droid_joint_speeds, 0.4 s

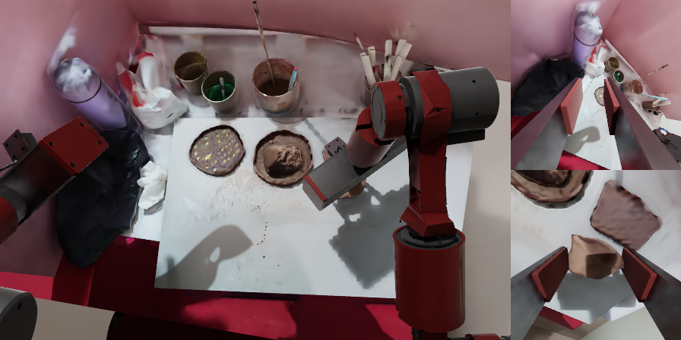R joints 136 -92 -98 -78 6 121 -29, 481 -234 69, 4 2 -100, 63 -78 1, 57. L joints -87 -136 151 -117 68 110 -51, 448 122 268, 66 5 -75, 50 -78 39, 23. Camera 283 -163 731, 30 12 -95, 7 -99 -10

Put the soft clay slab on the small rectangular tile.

[0.21, -0.23, 0.49, 0.62, -0.60, -0.31, 0.14, 0.50, 0.00, 0.00, 0.00, 0.00, 0.00, 0.00, 0.00, 0.76]
